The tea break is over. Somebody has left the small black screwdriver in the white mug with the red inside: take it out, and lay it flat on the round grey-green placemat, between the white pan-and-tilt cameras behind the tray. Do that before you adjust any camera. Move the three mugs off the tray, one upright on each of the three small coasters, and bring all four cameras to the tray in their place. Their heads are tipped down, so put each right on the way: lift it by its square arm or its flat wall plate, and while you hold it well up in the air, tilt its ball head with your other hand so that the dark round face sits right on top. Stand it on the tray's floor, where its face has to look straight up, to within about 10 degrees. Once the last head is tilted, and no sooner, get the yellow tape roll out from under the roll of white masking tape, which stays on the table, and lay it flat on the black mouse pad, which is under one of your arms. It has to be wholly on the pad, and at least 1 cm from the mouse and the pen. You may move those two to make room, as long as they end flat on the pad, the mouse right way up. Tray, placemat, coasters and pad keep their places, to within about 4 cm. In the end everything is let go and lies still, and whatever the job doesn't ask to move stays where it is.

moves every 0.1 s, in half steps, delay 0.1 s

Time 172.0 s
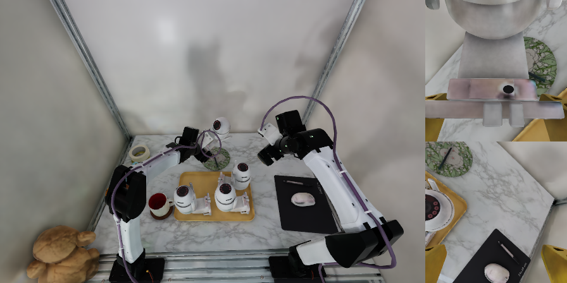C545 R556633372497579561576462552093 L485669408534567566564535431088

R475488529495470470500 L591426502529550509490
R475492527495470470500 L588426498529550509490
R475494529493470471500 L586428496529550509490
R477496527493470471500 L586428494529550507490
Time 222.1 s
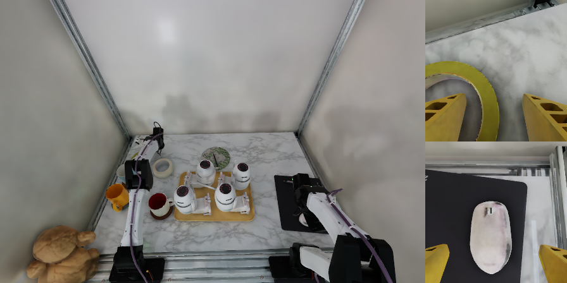C545 R604691324558581502502501400088 L386707435428564529538501592054

L504500498
L504500500
hold
L504498502
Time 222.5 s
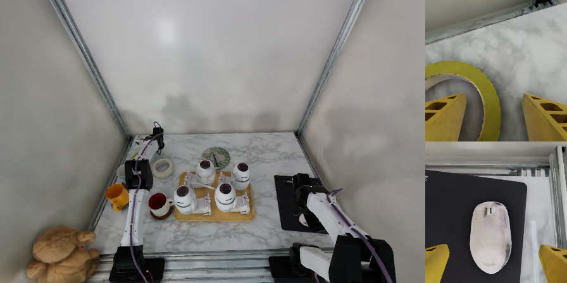C545 R604691324558581502502501400088 L386707434428564528538502592054

L504498502
hold
hold
R500502502500500500460 L500498502502500500460
R500502502500500500460 L500500502502500500460
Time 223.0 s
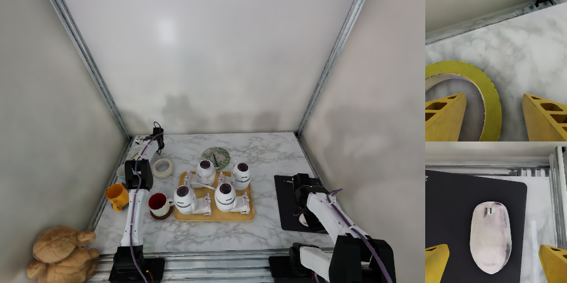C545 R604691324558581502502501400079 L386707434428564528538502592045

R500502502500500500471 L500500502502500500463
R500500502500500500491 L505502506504502498478
R500500502500500500495 L503502506504502498478
L502502504504500498478
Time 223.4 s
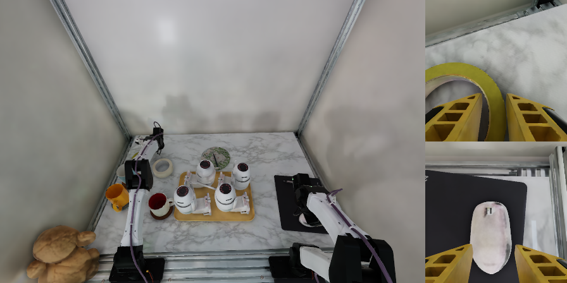C545 R604691324558581502502501400041 L385706434427563527538503593022

L502502504
L504502504
R500500502500488500500 L502482504
R498498504500478500500 L502464504
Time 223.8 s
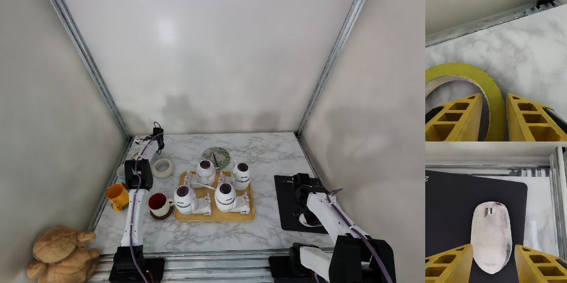C545 R604690324558581502502501400041 L385706434427563527538503593022

R498496504502470500500 L511434505502510500490
R498502504502468500500 L519406504502518504490
R496510500498472500500 L520386502501520508490
R494514503496470502500 L535364506505530511490
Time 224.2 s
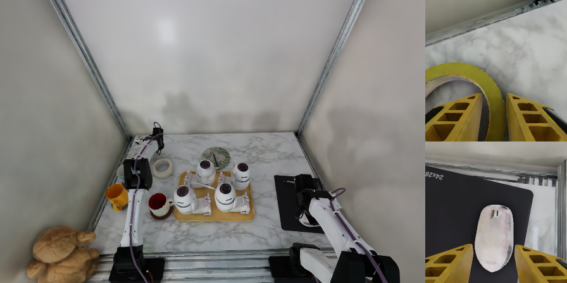C545 R604688325560580510515501401041 L386706432429565528541505591022

R494514505498468504500 L548348517510536517490
R494514505500472504500 L550362513510534515490
R493512507502470504500 L557364520512536517490
R491512509502468504500 L560372515512538517490
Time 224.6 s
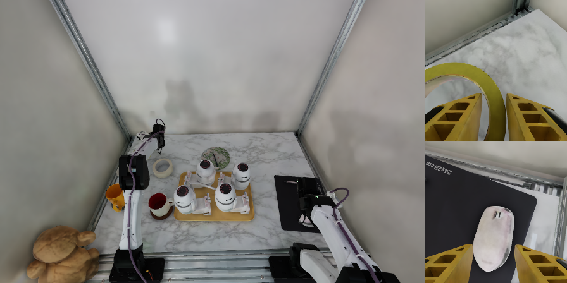C545 R605687324559579516527500404041 L391695432431562536552509585022

R493512509503472506500 L553388510508536517490
R491512511503470506500 L559384509510536515490
R491512513503468506500 L566376513512538515490
R489512513502470504500 L561382507512536515490
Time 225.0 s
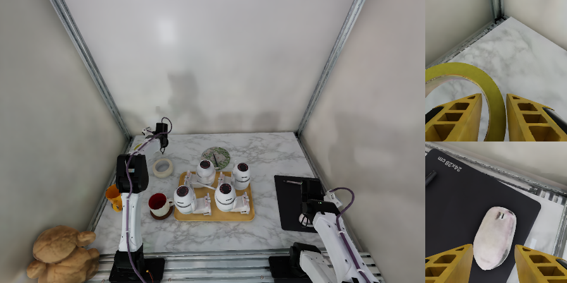C545 R604686325557579524540499408041 L401686432436559549568513573022

R490510515504468504500 L569380506514538515490
R490508517504466504500 L573380504514538515490
R492510517505468506500 L569388504511536513490
R490508519507468505500 L575386504511536513490
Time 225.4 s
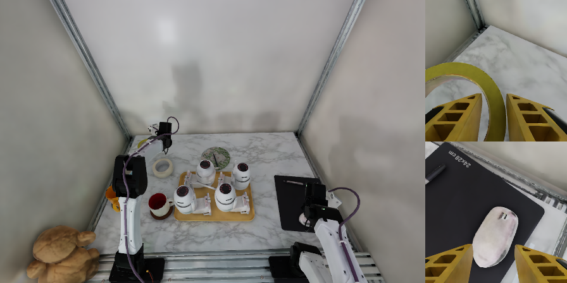C545 R604686324554579530551498414041 L411678431443555560579517559022

R488508521507464505500 L576388500511538513490
R488506521508466503500 L572394496511536511490
R487504524508464503500 L576394494511538511490
R487502526508462503500 L580392493513538509490
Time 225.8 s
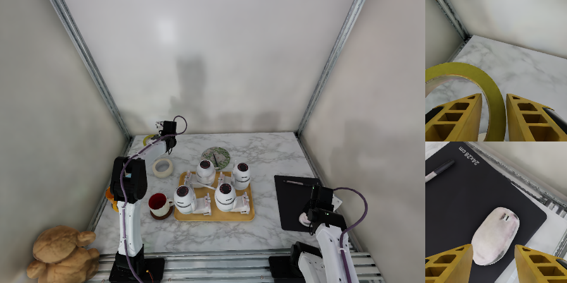C545 R604685324549579536561498421041 L422671430452553569587522544022

R487502526508464503500 L578396491513536509490
R487500528510464503500 L581396491513538509490
R485500530512462503500 L585396489513540509490
R487498528512464503500 L581400487513538507490
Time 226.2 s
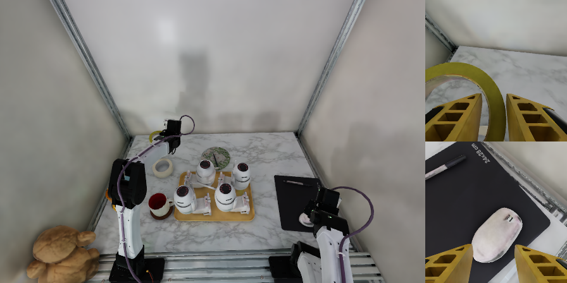C545 R604685325544580541571497429041 L434665428463552577593526527022

R487496530512462501500 L583398485513538507490
R487496530512460501500 L587398482513538507490
R487494530514462500500 L584402481513538505490
R487490532516462500500 L586402476511538505490
